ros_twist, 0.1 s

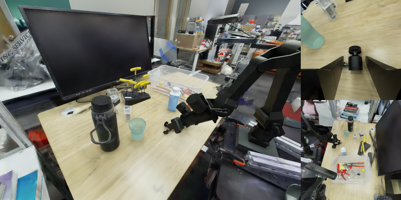R 363 141 27, 73 14 -67, -12 -94 -33, 44. Camera 231 575 463, 43 -71 -55, -84 -55 5

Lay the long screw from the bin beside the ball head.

twist: {linear: {x: 0.001, y: -0.002, z: 0.003}, angular: {x: 0.00, y: 0.00, z: 0.00}}
gripper: {position: 0.043}
